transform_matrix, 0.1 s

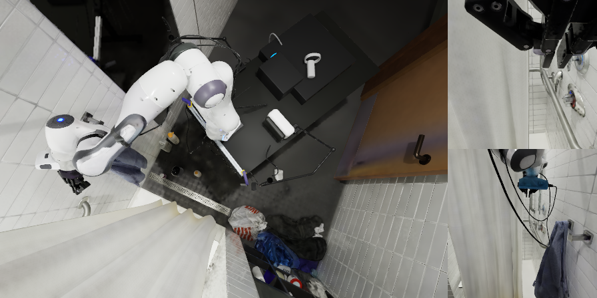R 646 -59 907, 60 27 -75, 35 -93 -5, 13. Camera 199 300 1770, -11 -13 -98, -77 64 0
matrix: 0.717 0.353 0.601 0.646 0.233 -0.934 0.270 -0.059 0.657 -0.054 -0.752 0.907; gripper: 0.013

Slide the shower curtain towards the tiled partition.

matrix: 0.592 0.444 0.672 0.738 0.291 -0.896 0.335 -0.063 0.751 -0.003 -0.660 0.930; gripper: 0.000
